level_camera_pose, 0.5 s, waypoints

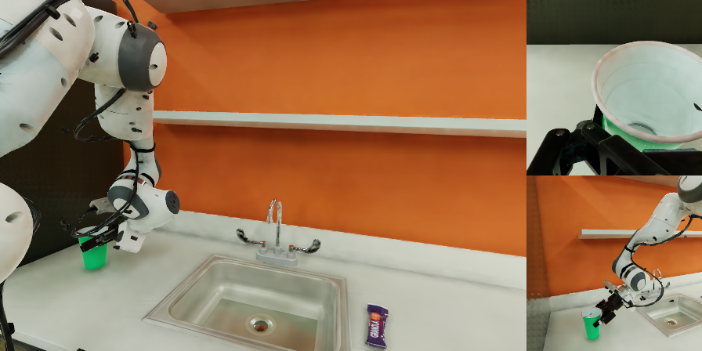R -529 371 783, -83 50 24, 27 -1 96, 80. Camera 560, 1 16 99, 100 -4 0
R368593446417550524527499596080

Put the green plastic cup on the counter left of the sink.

R371581444417550524528500596081
